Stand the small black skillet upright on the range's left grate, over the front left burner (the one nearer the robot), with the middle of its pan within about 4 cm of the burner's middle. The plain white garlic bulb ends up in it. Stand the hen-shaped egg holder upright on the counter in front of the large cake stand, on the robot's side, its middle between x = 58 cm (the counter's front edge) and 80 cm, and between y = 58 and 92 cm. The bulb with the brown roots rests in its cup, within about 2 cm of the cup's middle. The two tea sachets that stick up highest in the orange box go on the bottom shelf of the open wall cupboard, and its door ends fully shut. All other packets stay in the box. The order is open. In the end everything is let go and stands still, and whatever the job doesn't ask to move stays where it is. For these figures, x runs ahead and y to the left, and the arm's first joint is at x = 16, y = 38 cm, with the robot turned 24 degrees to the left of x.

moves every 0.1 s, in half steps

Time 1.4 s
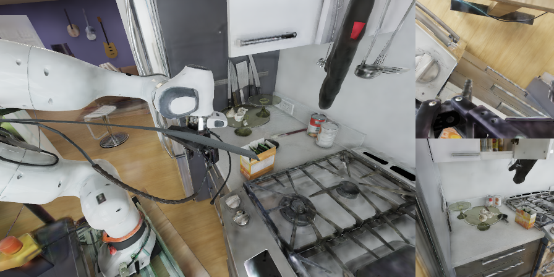C534 R480611369489599497423494564086e388517310

R519494517488484499491
R536490534478466497491
R561482555462446496481
R579478571452434496489
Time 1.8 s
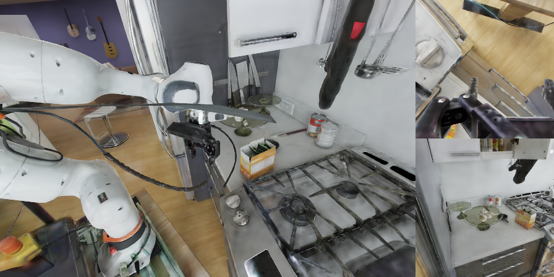C534 R484610373494599487414502551070e392515314

R592476578446428496478
R598476582442426499488
R604476581440426499477
R608474581440426499487
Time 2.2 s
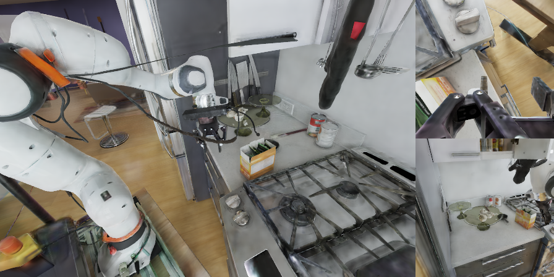C534 R495607384509592462402515514049e407511329

R622474583442426501477
R632474584442428503485
R652478579444434508480
R667484575446440512487
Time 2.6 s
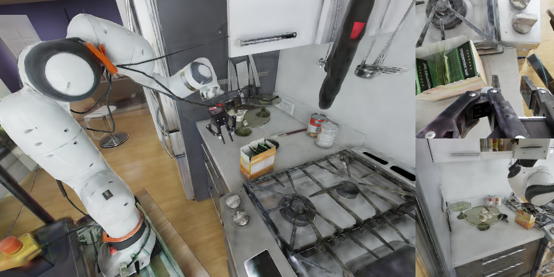C534 R513604395527579445405514473025e420513345

R671492561457454516491
R668500549465468518500
R648502532475482517500
R631502520481492517500
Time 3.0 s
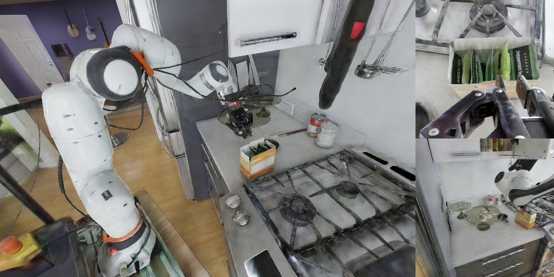C534 R534605401532573439410502456019e434519358

R601498514485496513500
R577494511488498511500
R548492510492500506500
R530490507494500504500
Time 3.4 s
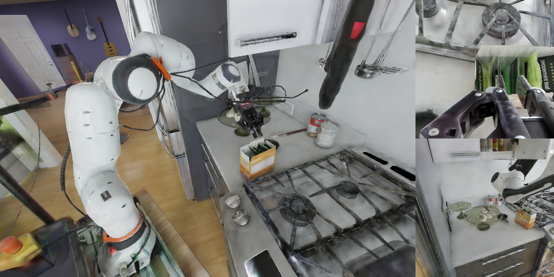C534 R544606403529571437411496455019e442524364

R518488505
R512488501
R510488500
R508490500
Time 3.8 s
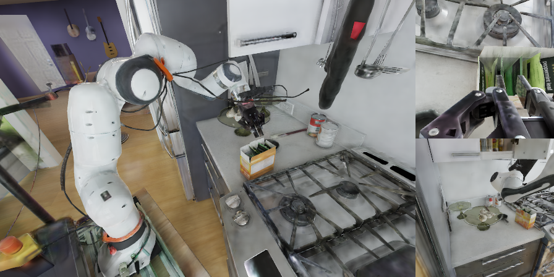C534 R545606403529571436411495455019e443525365

R508492500
R506496500
R504498500
hold
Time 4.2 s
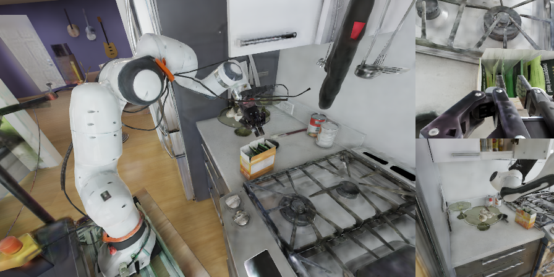C534 R545605403528571435411494455019e443526366

hold
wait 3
R504508490
R507518480
R509528470
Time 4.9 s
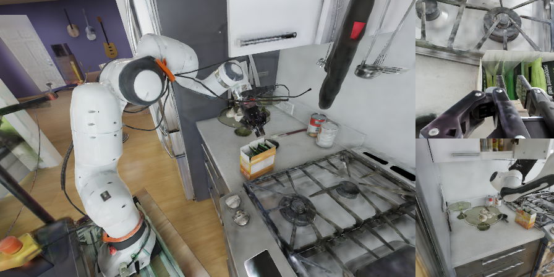C534 R546605402528570435411494455019e444526366

R510536466
R511540468
R513538473
R511534479
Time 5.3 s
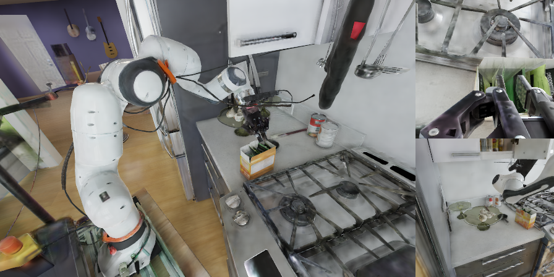C534 R548609397527570433410492456019e445526365

R509530484504496498500
R507526488504496496500
R506522492506498496500
R504518496506498496500
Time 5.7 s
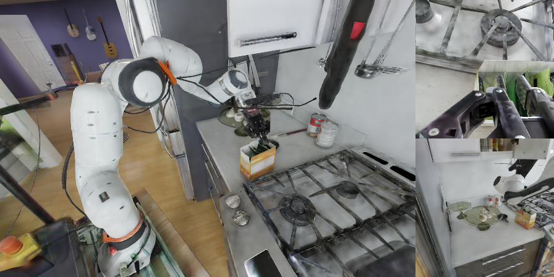C534 R549611395527569433411492456019e445526365

R502514498506498496500
R502512500506498496500
R502512500506498496500
R502512500506498496500
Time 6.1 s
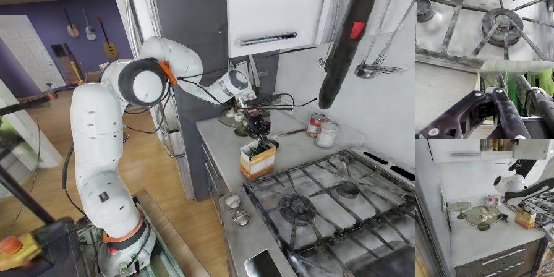C534 R549612395527570434411493455019e445526365

R500510498
R496504498
R494498498
R494494498
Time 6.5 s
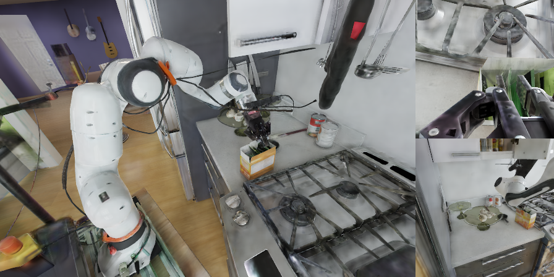C534 R549614395528571435411494455019e445525364

R494492498
R496494500
hold
hold
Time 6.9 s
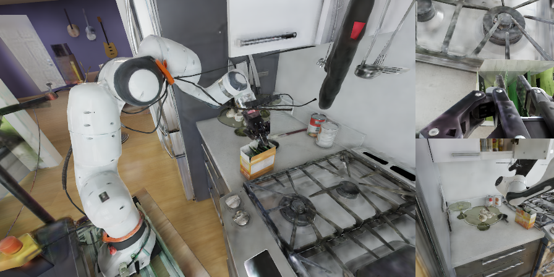C534 R549613394529571435411495455019e444525363

R500504502
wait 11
R496502498
R490500496
R486504495
R482506491
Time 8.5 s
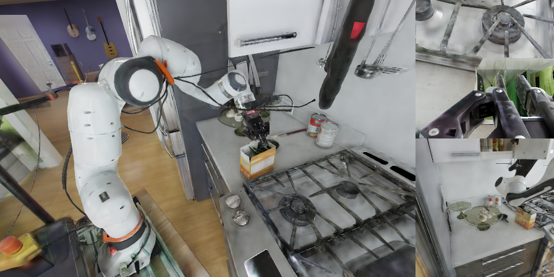C534 R548614394528570435411495455019e444525363

R484510491
R488508493
R490504492
R492500494
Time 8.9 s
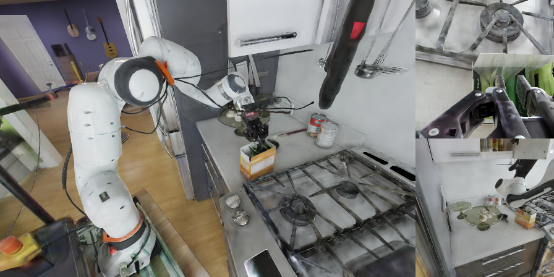C534 R547615394528570435411494455019e444525363

R492496494
R494496494
R494494494
R494494494
R492494494
R492494496
R494496496
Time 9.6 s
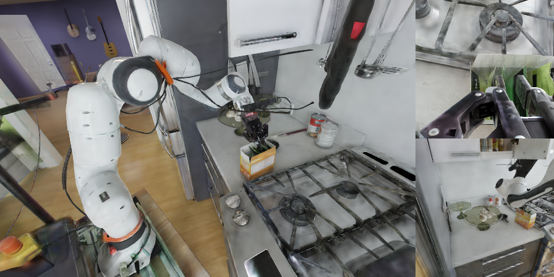C534 R546615393529570435411495455019e443524363

R496496498
hold
hold
hold
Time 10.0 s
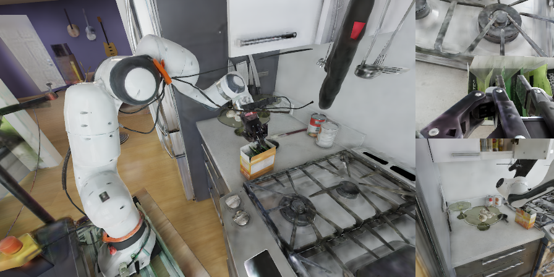C534 R546615393529571435411495455019e443524362

hold
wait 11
R502502502500500500481
R502502502500500500481
R502502502500500500483
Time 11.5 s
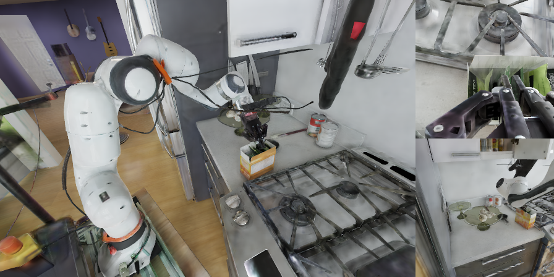C534 R546615393529571435411495455005e443524362

R502502502500500500493
hold
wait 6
R498478500
R494454496
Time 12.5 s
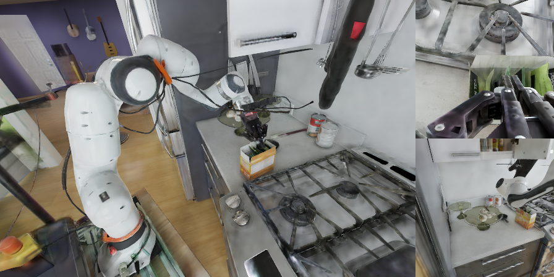C534 R546614394529571436411495455004e443524362

R490432494
R481416489
R475404485
R471402481496498506496
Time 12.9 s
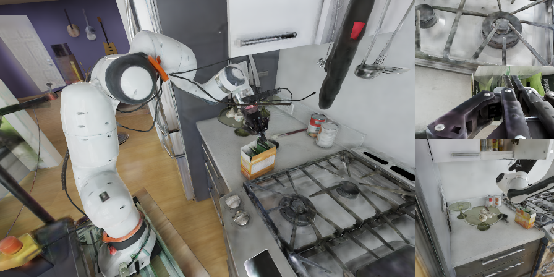C534 R547605394531571436411498455004e441522361

R463402478500498498496
R457404476506500490496
R445400472517500469496
R430394467526500449496
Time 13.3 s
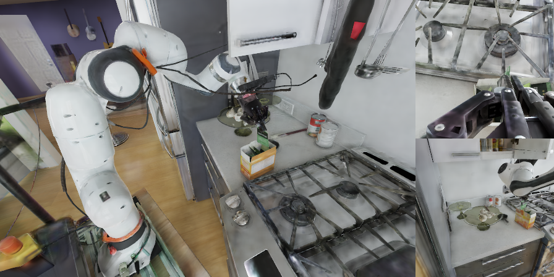C534 R546592394537570439411509456004e434518355

R426386503535498442496
R421382536544494444496
R427380571546492450496
R440380591546492456496
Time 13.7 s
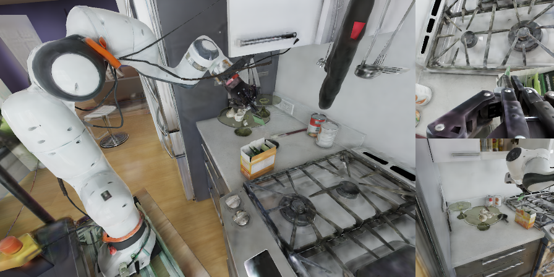C534 R538573403558568455419543460004e420512344

R452382600544492460496
R465384604542492462496
R478372599542494462497
R490362593542494462497
